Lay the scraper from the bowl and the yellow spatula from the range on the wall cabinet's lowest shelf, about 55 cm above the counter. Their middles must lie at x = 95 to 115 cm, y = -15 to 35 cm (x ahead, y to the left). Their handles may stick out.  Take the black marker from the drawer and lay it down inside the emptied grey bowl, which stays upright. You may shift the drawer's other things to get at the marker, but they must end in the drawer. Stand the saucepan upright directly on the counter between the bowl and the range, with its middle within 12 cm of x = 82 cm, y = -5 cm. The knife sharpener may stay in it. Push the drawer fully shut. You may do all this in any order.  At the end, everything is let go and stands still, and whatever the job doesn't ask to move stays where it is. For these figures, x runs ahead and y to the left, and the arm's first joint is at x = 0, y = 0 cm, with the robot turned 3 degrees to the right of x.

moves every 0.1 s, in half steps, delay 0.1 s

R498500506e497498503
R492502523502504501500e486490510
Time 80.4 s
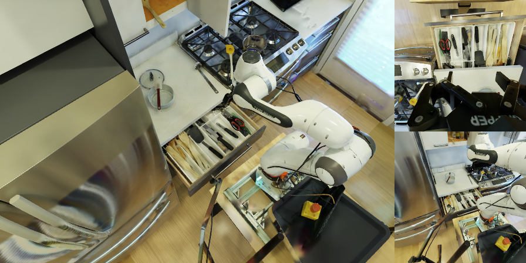C563 R544765426495599513419503442087e620698323

R482504551505506504500e470480523
R472508585509512505500e451468542
R461512620513516507500e430456564
R454520651514520507500e411448587
R453530679516524508500e398446612
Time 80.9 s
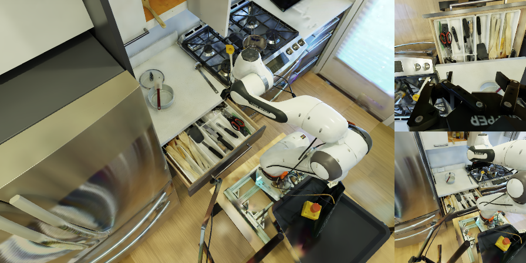C563 R540766439491598519415502447087e614694330

R453544702518526509500e389450637
R458560719517528511500e388458659
R466574732519528513500e389472679
R476590740520528516500e398490697
R488606742521530518500e409510707
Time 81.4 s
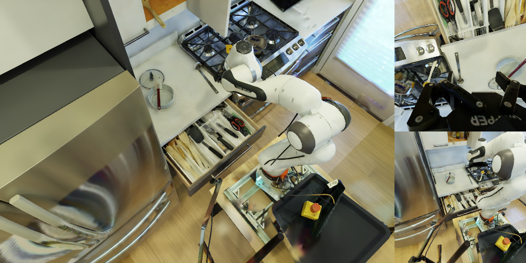C563 R534777476486593533407500462087e598688353

R502620737521530518500e425530715
R517632727520530520500e441550717
R531640715522530523500e458570712
R544644698521530524500e478586704
R552644676520530526500e493600691
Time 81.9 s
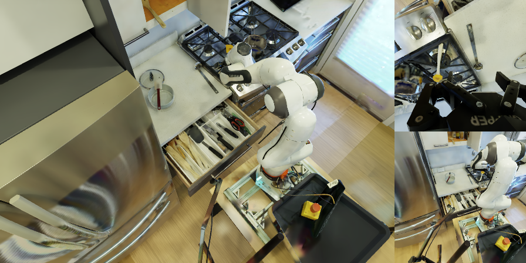C563 R540802514483586549402491480087e587695388

R555640654520528526500e506608672
R559632632521528524500e516612650
R558620610519526524500e524610630
R555604590518524521500e525602607
R551586571517520519500e527590584
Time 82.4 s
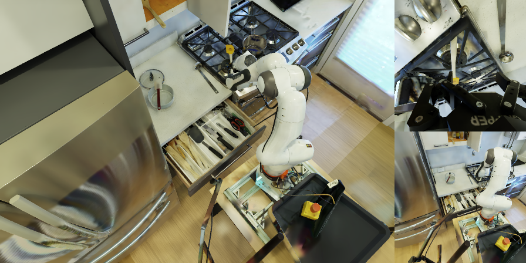C563 R554828535481577561402479496087e589711414

R537562556514516515500e522574563
R522536540511508510500e517552542
R511514529509504505500e509530522
R501498522505502504500
R496492516
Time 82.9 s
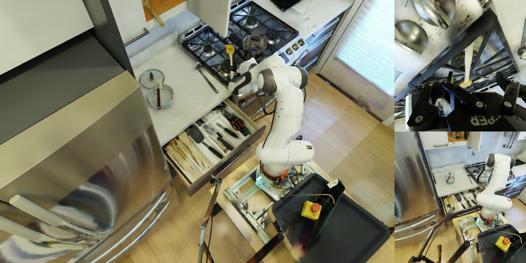C563 R560837541481573566404474502087e592721423

R495490513
R497494509
R499496508
R500498506
R501498504
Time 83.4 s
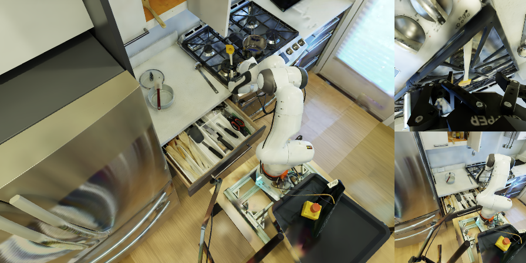C563 R559836542481572566404473502087e592722424

hold
hold
hold
hold
R499510502502500501460
R501518504502500501460
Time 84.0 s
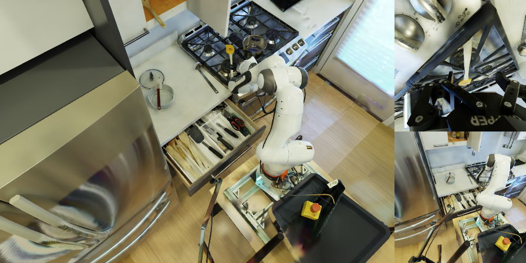C563 R559836542481572567404472502083e592722424

R502528507500500500460
R503532510501500498460
R504532512501500498463
R503532514503498499473
R503530514503498499483
